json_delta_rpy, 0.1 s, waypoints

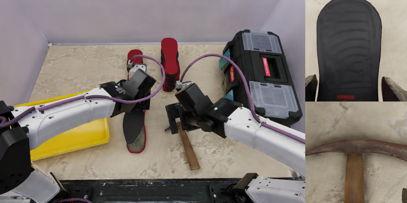R 240 -132 91, 45 13 -88, 26 -97 -1, 90. L 334 54 98, 64 -2 -76, -6 -100 -3, 57. Camera 0 -7 694, 49 -1 -87, -1 -100 0

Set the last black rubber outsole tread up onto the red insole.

{"right": {"position": {"x": 0.7, "y": 0.7, "z": 0.3}, "rotation": {"roll": -0.4, "pitch": 0.0, "yaw": -0.4}, "grip": 1.00}, "left": {"position": {"x": -9.6, "y": -5.9, "z": -7.5}, "rotation": {"roll": -2.0, "pitch": -2.8, "yaw": 3.2}, "grip": 0.20}}
